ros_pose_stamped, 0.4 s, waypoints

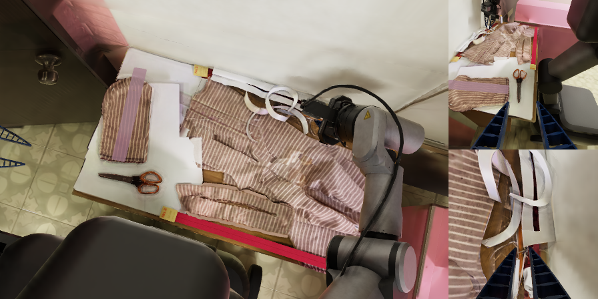R 493 -249 35, 23 34 -91, 97 -7 22, 18. L 171 368 217, 7 -89 -46, -98 -15 14, 39. Camera 180 -80 1006, 16 5 -99, 29 -96 0
right_pose: {position: {x: 0.4928, y: -0.2494, z: 0.0355}, orientation: {x: -0.700, y: -0.682, z: -0.207, w: 0.042}}
right_gripper: {position: 0.0181}
left_pose: {position: {x: 0.1707, y: 0.3685, z: 0.2175}, orientation: {x: 0.669, y: -0.531, z: 0.353, w: 0.381}}
left_gripper: {position: 0.0385}

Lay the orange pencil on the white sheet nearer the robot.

right_pose: {position: {x: 0.4927, y: -0.2490, z: 0.0148}, orientation: {x: -0.700, y: -0.683, z: -0.207, w: 0.043}}
right_gripper: {position: 0.0173}
left_pose: {position: {x: 0.1707, y: 0.3685, z: 0.2174}, orientation: {x: 0.669, y: -0.531, z: 0.353, w: 0.381}}
left_gripper: {position: 0.0401}
